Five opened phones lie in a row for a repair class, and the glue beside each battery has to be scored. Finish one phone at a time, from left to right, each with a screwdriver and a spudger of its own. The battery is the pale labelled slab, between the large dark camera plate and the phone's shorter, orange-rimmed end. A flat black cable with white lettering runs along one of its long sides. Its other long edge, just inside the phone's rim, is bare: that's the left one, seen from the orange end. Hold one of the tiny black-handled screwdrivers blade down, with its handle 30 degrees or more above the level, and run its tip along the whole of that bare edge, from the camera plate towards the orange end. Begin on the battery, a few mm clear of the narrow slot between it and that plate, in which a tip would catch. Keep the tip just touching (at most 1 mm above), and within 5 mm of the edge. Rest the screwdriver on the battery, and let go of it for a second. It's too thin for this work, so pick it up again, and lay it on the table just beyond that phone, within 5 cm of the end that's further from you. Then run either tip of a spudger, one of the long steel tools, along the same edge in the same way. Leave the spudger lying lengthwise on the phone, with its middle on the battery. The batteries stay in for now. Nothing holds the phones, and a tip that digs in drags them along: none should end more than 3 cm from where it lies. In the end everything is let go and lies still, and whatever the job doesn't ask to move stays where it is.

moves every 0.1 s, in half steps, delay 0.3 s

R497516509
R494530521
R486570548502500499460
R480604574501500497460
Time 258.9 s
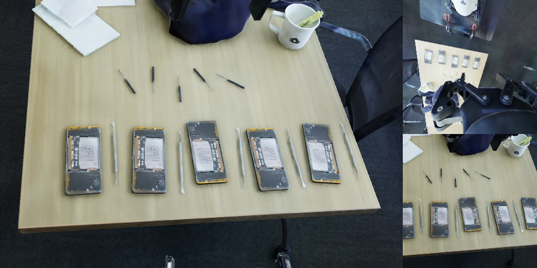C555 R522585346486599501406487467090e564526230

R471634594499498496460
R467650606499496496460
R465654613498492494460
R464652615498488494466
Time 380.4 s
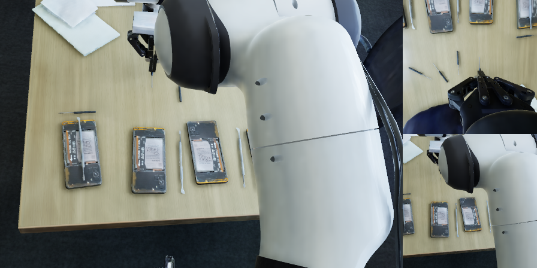C555 R511704430500598481400499493004e534579340

R540454362537500502496
R542446350547500502496
R544446329557500503496
R550448308559502502496
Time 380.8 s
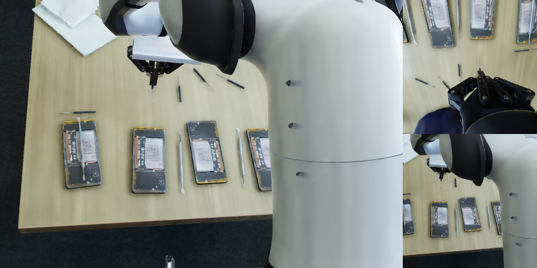C555 R513701417499600495400499493004e533560332

R554464300544502502496
R557480304529504500496
R554494354516504499496
R544504403509506499496
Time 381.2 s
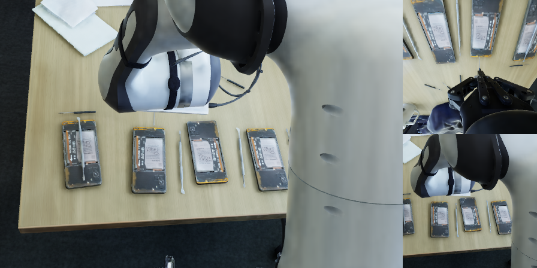C555 R514699399496598522400498491004e532547323

R533498452506506498496
R524494482506504498496
R521492496506504498496
R519492497504504499496
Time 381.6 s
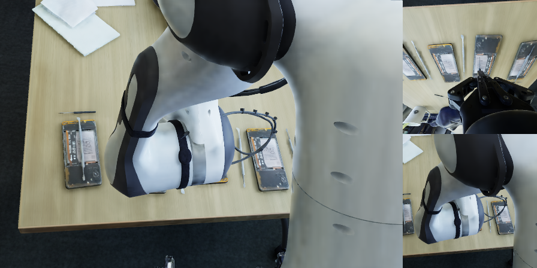C555 R519701378496596529400499491004e531544319

R519494497504504499496
R519494497504504499496
R521496498504504499496
R521496498504504499496
R518498498
R515498497
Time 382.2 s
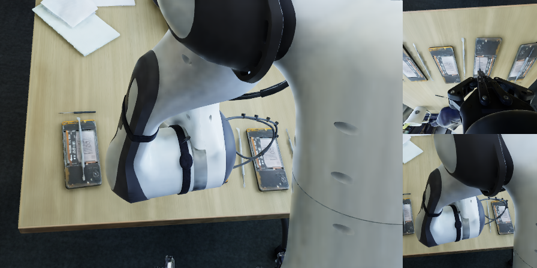C555 R519701377496595530400499491004e531544319

R515498497
R513498498
R514500500
R512500499
R509502499
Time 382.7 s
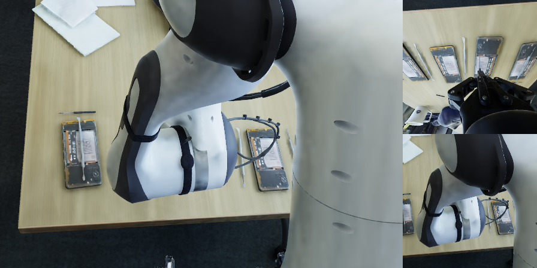C555 R520701377496595530400499492004e531544319

R507500500
R506500501
R506500501
R504500502
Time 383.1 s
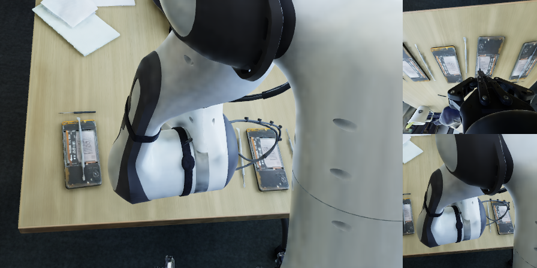C555 R521701378497595531400499493004e531544320

R504502502
R504502502
R502502503
R501502504
R501502504
R498500504
R498500504
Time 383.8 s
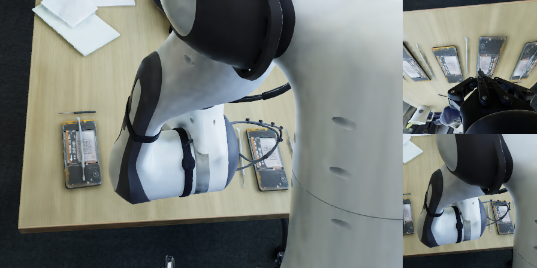C555 R522701378497595531400499493004e531544320

hold
hold
hold
hold
hold
